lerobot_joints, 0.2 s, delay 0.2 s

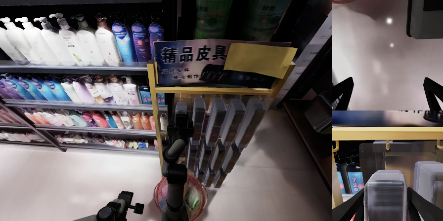R joints -34 -25 -2 -121 -19 67 -3, 667 -85 1005, 100 4 3, 4 -100 -1, 49. L joints -54 72 -74 -142 -7 57 -58, 349 172 559, 0 -1 -100, -100 3 0, 90. Torso joints 280. Base. Camera 268 -93 1511, 63 11 -77, 13 -99 -4
{"right_j1.pos": -33.8, "right_j2.pos": -24.6, "right_j3.pos": -2.4, "right_j4.pos": -121.2, "right_j5.pos": -19.0, "right_j6.pos": 67.3, "right_j7.pos": -2.7, "right_grip.pos": 55, "left_j1.pos": -54.4, "left_j2.pos": 72.3, "left_j3.pos": -74.3, "left_j4.pos": -141.7, "left_j5.pos": -6.8, "left_j6.pos": 57.2, "left_j7.pos": -58.2, "left_grip.pos": 100, "t1.pos": 280.0, "forward.pos": 0.0, "left.pos": 0.0, "turn_left.pos": 0.0}

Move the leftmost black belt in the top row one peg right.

{"right_j1.pos": -34.3, "right_j2.pos": -24.4, "right_j3.pos": -1.4, "right_j4.pos": -120.4, "right_j5.pos": -18.9, "right_j6.pos": 66.4, "right_j7.pos": -3.2, "right_grip.pos": 42, "left_j1.pos": -54.4, "left_j2.pos": 72.3, "left_j3.pos": -74.3, "left_j4.pos": -141.7, "left_j5.pos": -6.8, "left_j6.pos": 57.2, "left_j7.pos": -58.2, "left_grip.pos": 100, "t1.pos": 280.0, "forward.pos": 0.0, "left.pos": 0.0, "turn_left.pos": 0.0}
